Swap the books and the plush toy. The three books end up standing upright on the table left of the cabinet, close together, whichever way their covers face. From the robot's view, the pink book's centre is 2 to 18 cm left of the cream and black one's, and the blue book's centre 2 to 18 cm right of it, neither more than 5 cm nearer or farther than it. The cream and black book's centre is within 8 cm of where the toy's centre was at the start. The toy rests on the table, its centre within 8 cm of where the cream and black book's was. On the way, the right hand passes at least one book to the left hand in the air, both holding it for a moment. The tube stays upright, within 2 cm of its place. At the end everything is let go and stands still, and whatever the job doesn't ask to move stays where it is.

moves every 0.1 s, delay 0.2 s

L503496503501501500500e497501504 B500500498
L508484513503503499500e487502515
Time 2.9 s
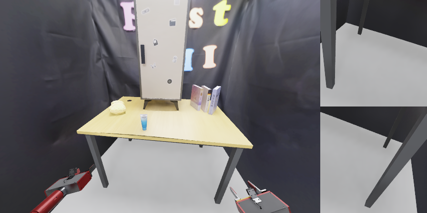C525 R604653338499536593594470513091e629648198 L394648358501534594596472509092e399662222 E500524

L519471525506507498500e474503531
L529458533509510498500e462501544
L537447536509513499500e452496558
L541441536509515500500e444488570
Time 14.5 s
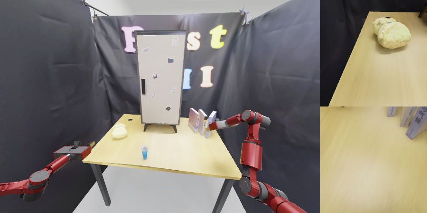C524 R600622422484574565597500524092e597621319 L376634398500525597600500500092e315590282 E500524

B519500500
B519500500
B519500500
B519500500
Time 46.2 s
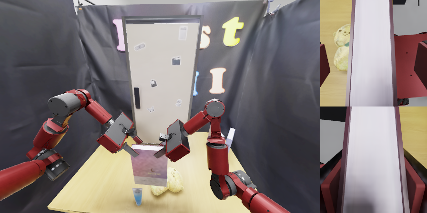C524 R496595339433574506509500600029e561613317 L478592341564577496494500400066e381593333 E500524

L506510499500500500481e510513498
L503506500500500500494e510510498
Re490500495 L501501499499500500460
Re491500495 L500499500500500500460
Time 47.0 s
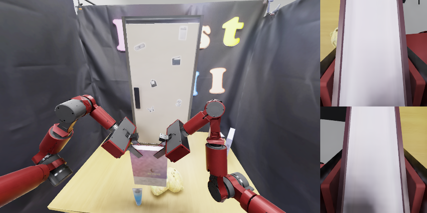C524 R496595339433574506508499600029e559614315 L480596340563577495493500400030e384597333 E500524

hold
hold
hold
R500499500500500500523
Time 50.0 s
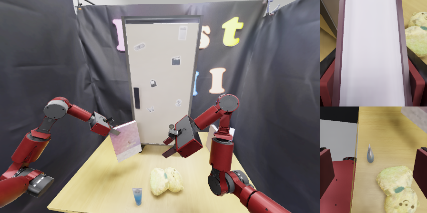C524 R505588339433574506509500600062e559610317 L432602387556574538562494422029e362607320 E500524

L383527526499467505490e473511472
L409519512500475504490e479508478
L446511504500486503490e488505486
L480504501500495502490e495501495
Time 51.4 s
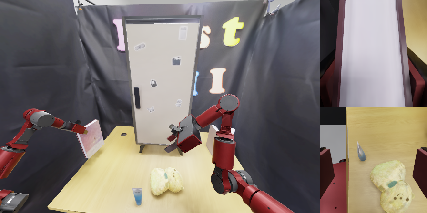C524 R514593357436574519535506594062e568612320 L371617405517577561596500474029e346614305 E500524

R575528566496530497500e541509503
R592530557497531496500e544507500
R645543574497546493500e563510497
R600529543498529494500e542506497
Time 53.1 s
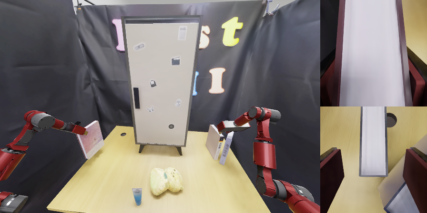C524 R613622412498583556600499505046e613620319 L371620405516577561597500474029e346616304 E500524

R499510508 L500512500
R499510509 L500512500
R499510509 L500512500
R499509508 L500512500
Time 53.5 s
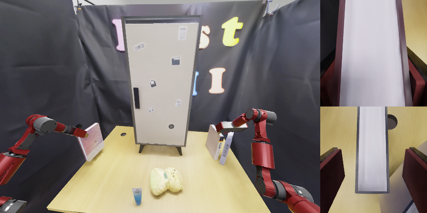C524 R613626416498583556600499505045e612620319 L370625405516577561597500474029e346619302 E500524

R499509508 L500512500
R500510509 L500512500
R500510509e492499501 L500511500
R499509508e492499502 L500511499
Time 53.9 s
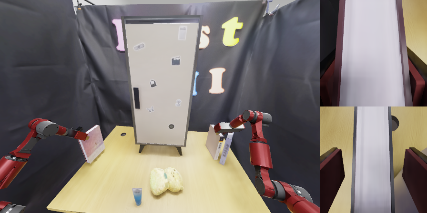C524 R613631420498583556600499505045e611621319 L370631405516577561597500474029e347622299 E500524

R498509508 L500512499
R499509509 L500511500
R499509509 L501509500
R500506505500500500460 L500504500500500499524
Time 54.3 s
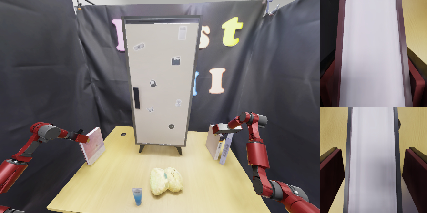C524 R613635423498583556600499505045e609621319 L370635405516577561597500474029e348624297 E500524

R500501501500500500460 L500501500500500499524
R500499500500500500471 L500500500500500500513
R500499500500500500471
R500500500500500500471
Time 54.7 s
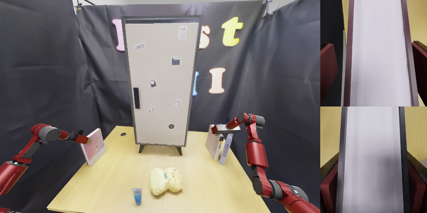C524 R613638425498583556600499505030e609621319 L370637405517577562597500474053e348625297 E500524

hold
R500494500 L500494499500500500511
R500488500 L500488498500500500511
R498487499 L499487497
R496487497 L499487497
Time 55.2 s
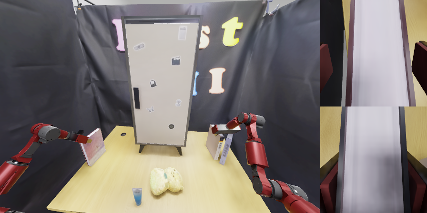C524 R613636424498583555600499505030e609620320 L371635405517577562597500474064e348624297 E500524

R495487497 L499486497
R495487497 L499486498
R495487496 L499486498
R495487496e491495504 L500486497
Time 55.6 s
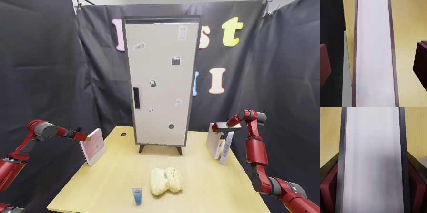C524 R611631423498583555600499505030e608618321 L370629404517577562597500474064e347622299 E500524

R494487497e490495504 L500487497
R494487497 L499486498
R497492498 L499492499
R499498500 L500498500
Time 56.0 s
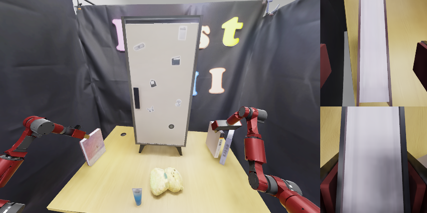C524 R609626421498583555600499505030e606617322 L370623403517577562597500474064e346620300 E500524

hold
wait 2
R492495494500498502490e499500500
R470484478500492506490e497504497
R447474456500485509490e494509494
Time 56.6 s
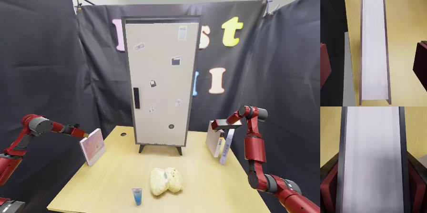C524 R607625420497583555600500506030e605617322 L370622403517576562597500474064e345619301 E500524

R437471437500480508490e492512492
R441476428500478506490e491513491
R454483433501480503490e492511492
R472491455501487501490e495507495
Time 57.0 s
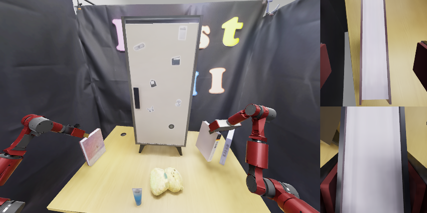C524 R582613395472582551594512533030e603620320 L370622403517576562597500474064e346619301 E500524

R491497483500495500490e498502498
R499499498
hold
hold
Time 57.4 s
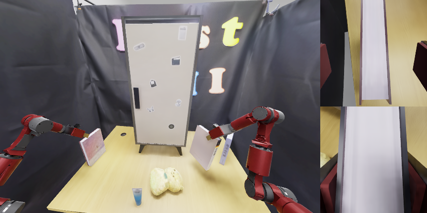C524 R575611384466581547589512544030e599623318 L370622403517576562597500474064e346619301 E500524

hold
R478496496501493500490e491498502
R423486482503477501490e467492505
R366474457506459501490e441485507
R340467427508447500490e426478504
R407480450505468500490e455485501
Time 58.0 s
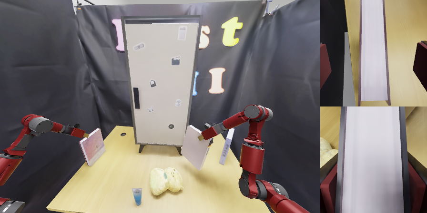C524 R544606376451579537569510572030e589620319 L370622403517576562597500474064e345619301 E500524

R423482442505471499490e458485497
R408480419506461498490e447480494
R434485434505471498490e460485493
R476494474502489499490e485494497
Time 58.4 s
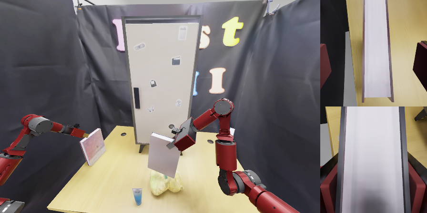C524 R506598351439578515526503596029e570614320 L370622403517576562597500474064e345619301 E500524

R496499495
hold
hold
hold
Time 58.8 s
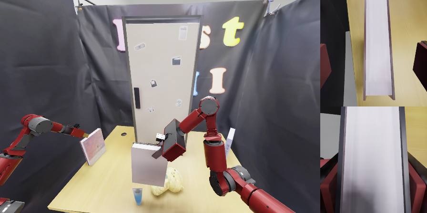C524 R494595339438578506509500600030e561610318 L370622403517576562597500474064e346618301 E500524

L512493500500503499500e502496505
L543477499500511497500e507488517
L578456494501521495500e514477530
L602440484502529495500e520466539
L609432468502533498500e523457543
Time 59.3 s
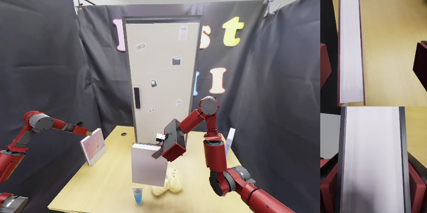C524 R494595339438578506509500600030e561610318 L387613401530575559591496459064e349612308 E500524

L601433454502534501500e525451541
L582443448502532504500e523452534
L559458453502525505500e519459525
L533475469502515504500e512474514
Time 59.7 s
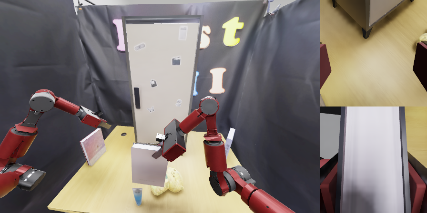C524 R494595339438578506509500600030e561610318 L430586383554575538560497420064e357597323 E500524

L512490488501506502500e505489506
L502497498
hold
hold
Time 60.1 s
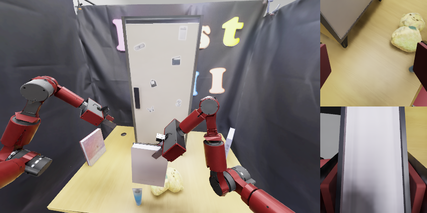C524 R494595339438578506509500600030e561610318 L439580375556576532549500413064e363587329 E500524

hold
L529498482500511501500e511492507
L584494438499535504500e537473521
L608493401498550508500e556457528
L577496412498540508500e548462521
L530498460499516504500e521482508
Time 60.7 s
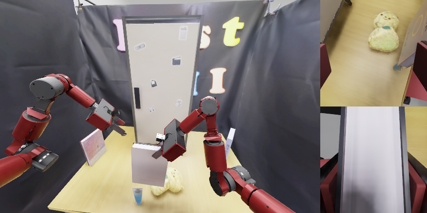C524 R494595339438578506509500600030e561611318 L467579351559580504506500400064e371581333 E500524

L505499493
hold
hold
hold
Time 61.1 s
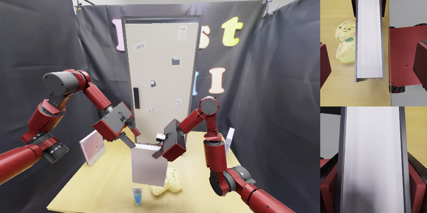C524 R494595340438578506509500600030e561611318 L475579340557582494491499400064e381574337 E500524

L502505501
L504510502
L504512501e514522500
Re491501494 L505512500e518526499
Re489502493 L506512500500499499500
L505512500
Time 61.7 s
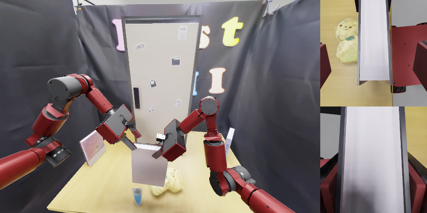C524 R494595340438578506509500600029e560611318 L477583341556583495492499400064e383580337 E500524

L505513500
L506512500500499500500e514518498
L506512500e517520497
Re489501493 L506512499
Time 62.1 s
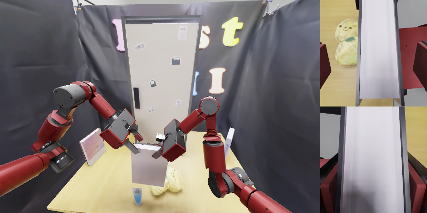C524 R494595340438578506509500600030e558611317 L479589341557582496493500400064e387587336 E500524

Re488501492 L506512499500500500482
L506512500500500500482
L503507500500500500460
L500501499500500500460e506505499
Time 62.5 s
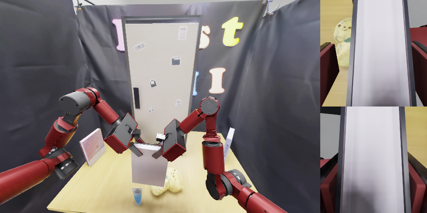C524 R494595339438578505508500600030e556611316 L481594341557582496494500400048e390592335 E500524

L500499500500499500471e506503499
L501500501500499500471
L500500501500499500471
hold
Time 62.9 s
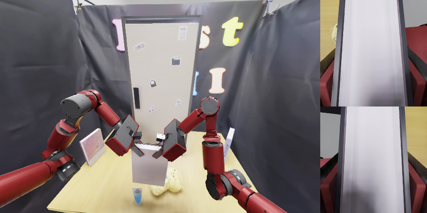C524 R494595340438578506508499600030e556611315 L482594340557582496492500400030e392594335 E500524

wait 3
R500499500500501500523
R500499500500501500523
R500500500500499500512
hold
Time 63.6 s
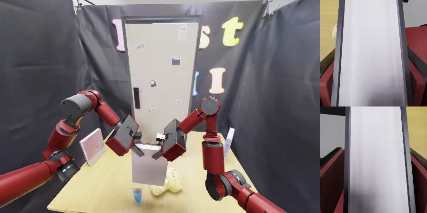C524 R494595339438578506509500600052e556611315 L481595341557582496494500400030e392594335 E500524

hold
hold
R505497500500500500509 L496497500
R509494499500500500509 L491494500
R510493499 L489493501
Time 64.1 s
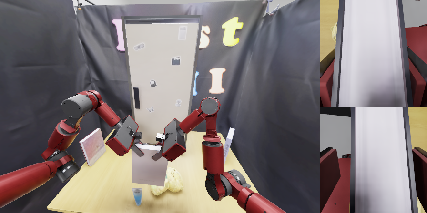C524 R494595340438578506509500600056e556611315 L481595341557582497494500400030e392594335 E500524

R510494500e497496500 L489494501
R510494500e496496499 L490494501e502500500
R510493499 L490493501e504501500
R510493500 L490493500
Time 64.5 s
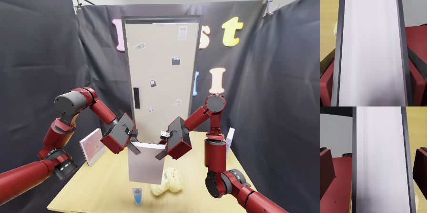C524 R499592339437578506509500600061e556609316 L476592341556583497495500400030e389593335 E500524

R510494500 L490493500
R511494499 L490494501
R511493499 L490494501
R506496500 L494496500e503500500
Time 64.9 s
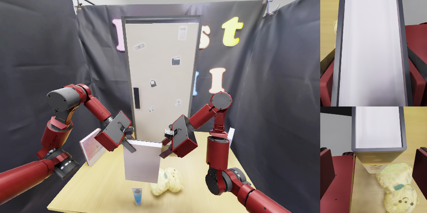C524 R503589339437578506509499600061e556607317 L473589341557582497494500400030e389593335 E500524

L498498500e506502500
hold
hold
hold
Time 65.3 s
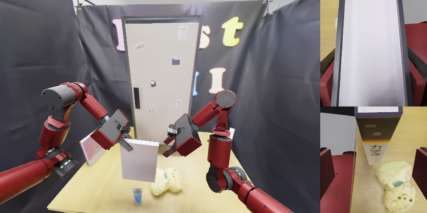C524 R505588339437578506509499600061e557606318 L470588342557582496494500400030e388593334 E500524

L498502506499497500490e497501499
L490508524498488499490e488508495
L477516546496476497490e475517490
L460524564496466496490e464523483
L441532575497459496490e456526477
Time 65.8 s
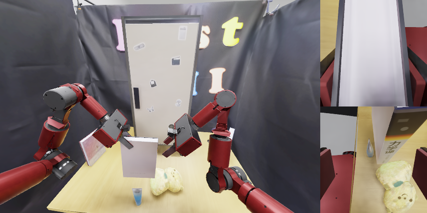C524 R505588339437578506509499600061e557606318 L466591352559581505513497401030e382597332 E500524

L423537577497456497490e453526472
L406539573499455499490e452523469
L397536562502458501490e455519467
L397531548503463503490e459515468
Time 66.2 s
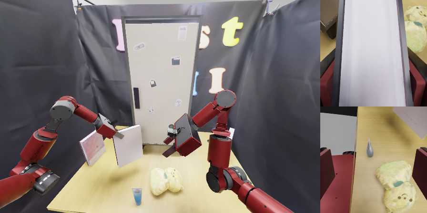C524 R505588339437578506509499600061e557606318 L435606385548579539570492429030e364607322 E500524

L406523534504469504490e465509471
L426515520504477504490e474506477
L456508510503487503490e485503486
L484502503501495501490e494501495
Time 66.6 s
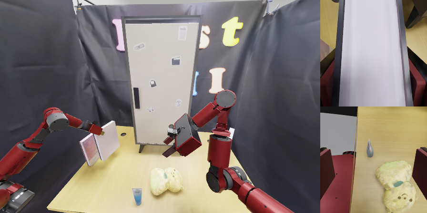C524 R505588339437578506509499600061e557606318 L395617401520578560595499470030e350612311 E500524

L497500500
hold
hold
hold
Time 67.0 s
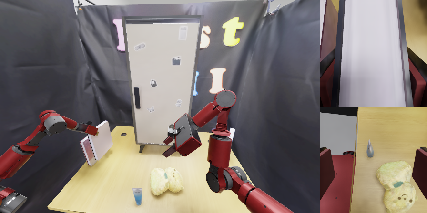C524 R505588339437578506509499600061e557607318 L391617402517577561597500474030e347612308 E500524

R501501505499503500500e502501500
R507506519497512500500e507504501
R516513536495522499500e515508503
R528520552493532498500e522511504
R542527564492540498500e528514504
R557532571492545498500e533517503
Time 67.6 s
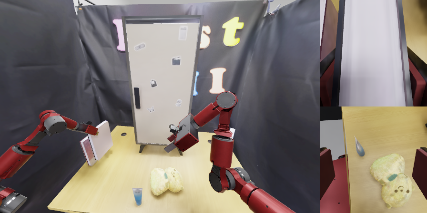C524 R512593353442579520540506592061e564610319 L391617402517577561597500474030e347612308 E500524

R574535573494550498500e537517502
R592537571496553497500e540519500
R605536562499552496500e541518498
R613531550502551494500e541517496
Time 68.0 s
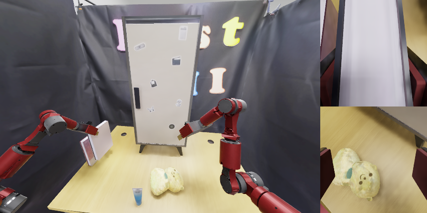C524 R543607384470583546592512538061e578616320 L391617402517577561597500474030e347612308 E500524

R616525536504547493500e539515494
R613518524507543492500e537514493
R603511513508537492500e533512492
R586505505507529492500e527508493
